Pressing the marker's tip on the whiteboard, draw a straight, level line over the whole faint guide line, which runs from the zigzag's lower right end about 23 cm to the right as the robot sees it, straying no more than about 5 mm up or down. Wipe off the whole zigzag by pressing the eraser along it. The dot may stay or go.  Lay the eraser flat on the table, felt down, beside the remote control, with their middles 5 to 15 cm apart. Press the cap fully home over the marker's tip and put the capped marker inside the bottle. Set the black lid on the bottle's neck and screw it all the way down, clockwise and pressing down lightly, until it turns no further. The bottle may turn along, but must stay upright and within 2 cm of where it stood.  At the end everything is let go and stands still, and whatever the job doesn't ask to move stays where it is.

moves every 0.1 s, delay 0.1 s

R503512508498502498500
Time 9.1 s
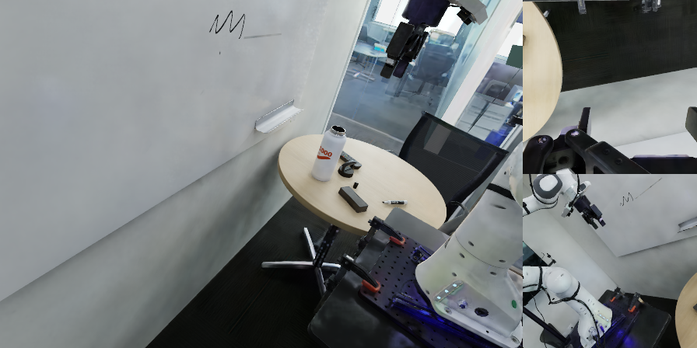C533 R581538418491600495434491425087e671474336

R506523516495503495500
R513545531491507491500
R518561545489509488500
R522574555488511487500
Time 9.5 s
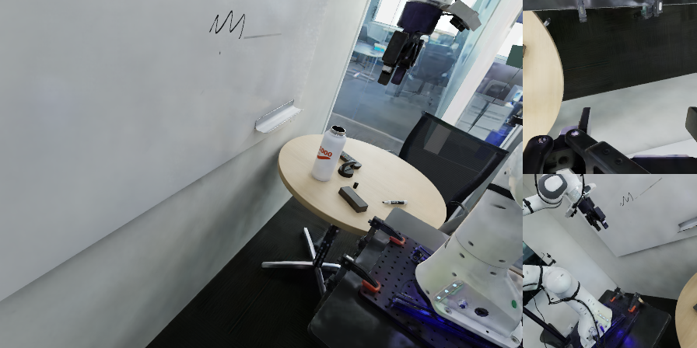C533 R583544421495599490431490428087e667472339

R524581559487511487500
R526582561488510488500
R528580562490509489500
R529577562492509490500
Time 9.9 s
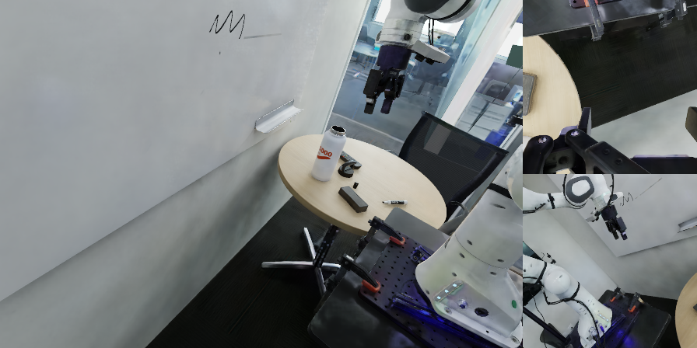C533 R591568434504597477422489439087e652466354

R529576561493508491500
R529577560494508493500
R528578559495508495500
R529579559497507495500
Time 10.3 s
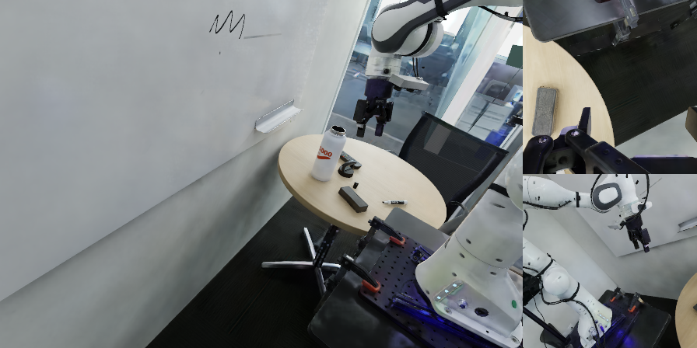C533 R602594451510595469415492448087e633468376

R530580559499506496500
R531581558500505496500
R532581558501505497500
R532580556503504497500
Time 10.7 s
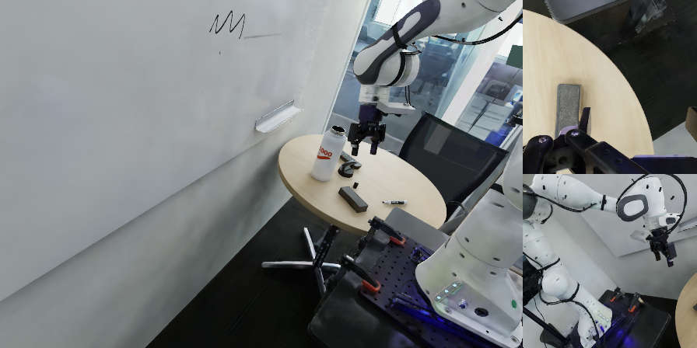C533 R612617465511594467411495455087e620477396

R532580556504503498500
R527571549504502498500
R522563544504501499500
R515548536504500500500
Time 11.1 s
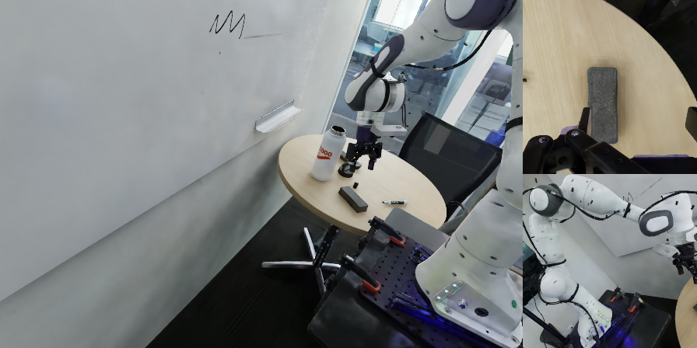C533 R621636476513594470409499458087e614489410

R509535529504500501500
R503519521503500502500
R499508515
R496502511
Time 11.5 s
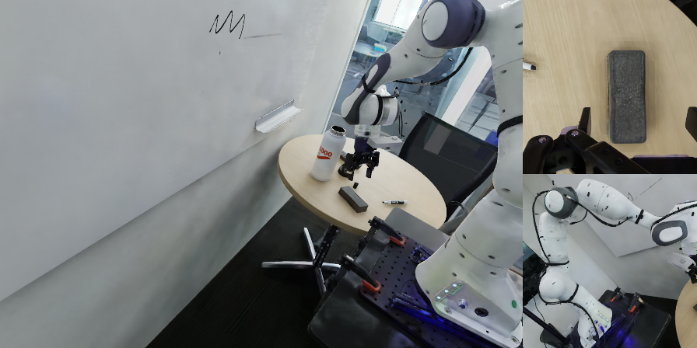C533 R625647481514595472409501459087e612498418

R496499509
R496499508
R498500506
R499500504
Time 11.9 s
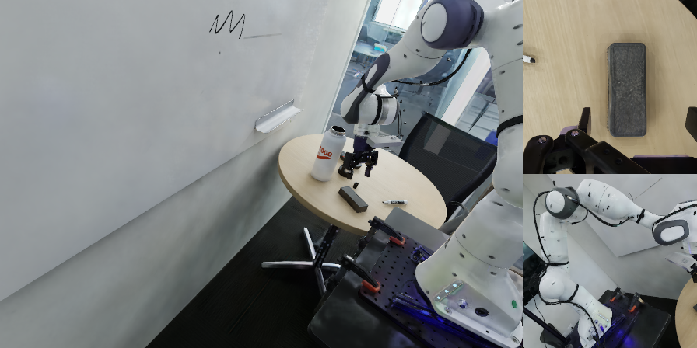C533 R624647483513595473409501458087e612499418

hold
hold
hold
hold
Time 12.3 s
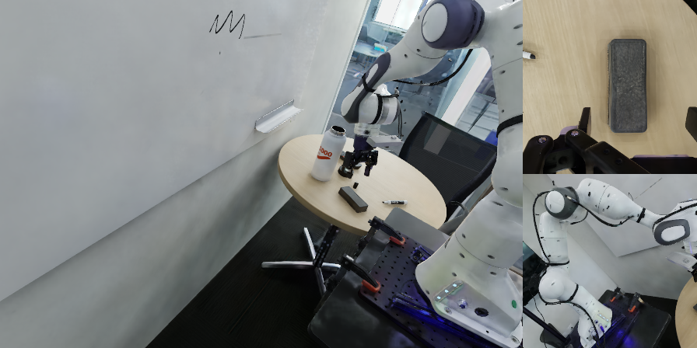C533 R624647484512596473409500458087e613499419

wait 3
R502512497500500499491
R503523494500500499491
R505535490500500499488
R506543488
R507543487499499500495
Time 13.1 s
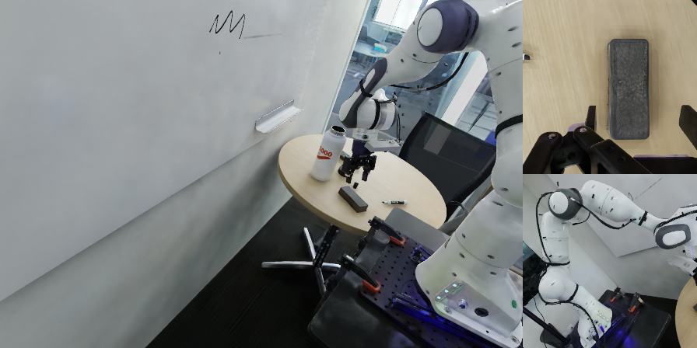C533 R625653483512596474409500458075e612502421

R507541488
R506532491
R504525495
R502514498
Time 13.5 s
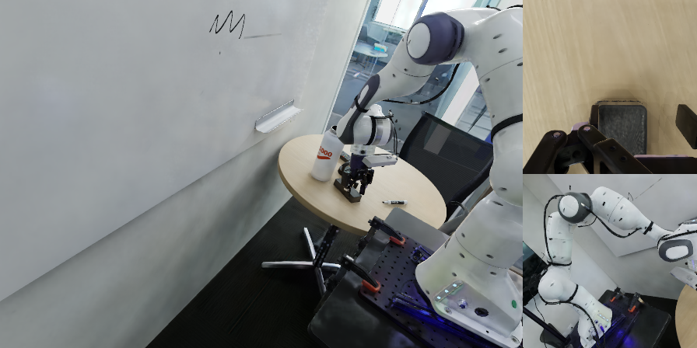C533 R627665479513595473409500458073e611509425

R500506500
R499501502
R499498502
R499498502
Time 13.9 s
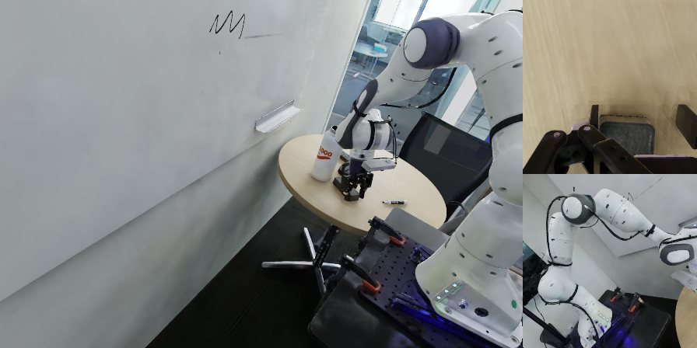C533 R627668478513595473409500458073e611511426

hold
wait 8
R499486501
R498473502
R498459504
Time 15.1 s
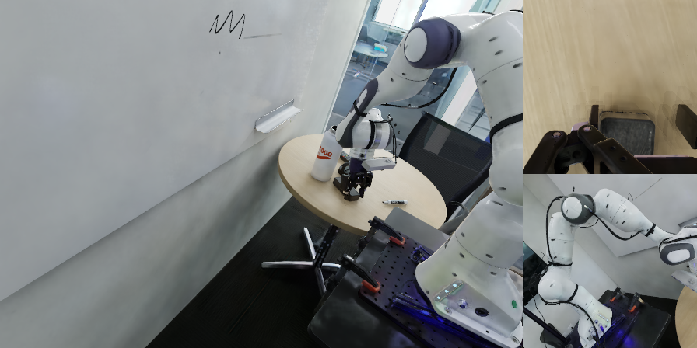C533 R627667480512596474409500458073e612509425

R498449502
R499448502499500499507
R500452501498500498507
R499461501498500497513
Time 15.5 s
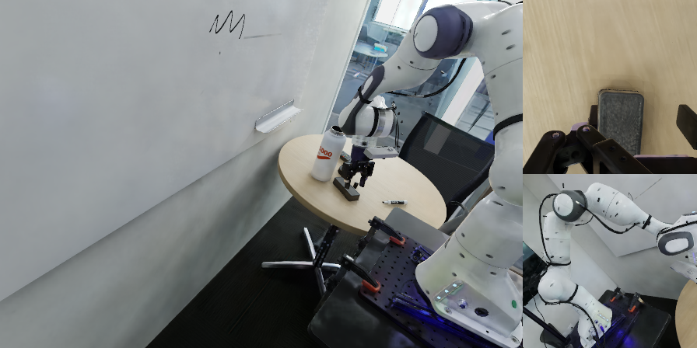C533 R625656484510596475409498458077e613504422

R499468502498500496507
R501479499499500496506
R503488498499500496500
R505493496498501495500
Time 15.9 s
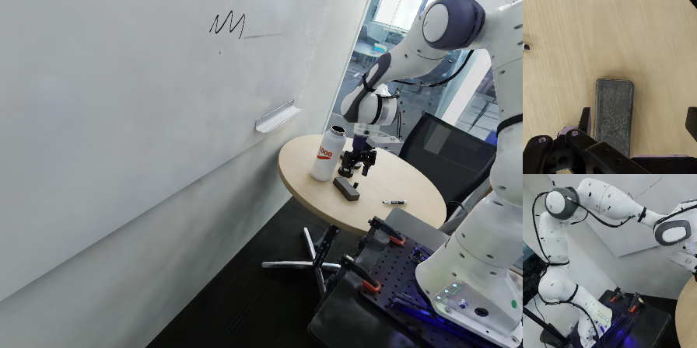C533 R623648486509596475410497457087e614499419

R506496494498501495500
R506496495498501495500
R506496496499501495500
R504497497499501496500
